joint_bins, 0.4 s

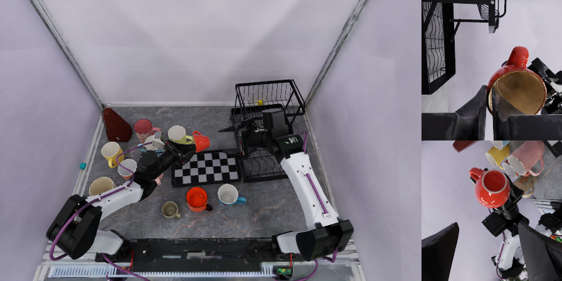R joints 14 82 86 -48 -35 89, 319 -92 321, 42 71 -57, -66 -18 -72, 73. L joints -31 84 38 45 14 -90, 340 18 242, 71 -70 -2, 3 1 100, 6. Camera -94 -40 981, 53 0 -85, 0 -100 0

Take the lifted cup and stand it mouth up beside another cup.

98 128 153 91 111 103 213 139 88 129 51 137 157 0
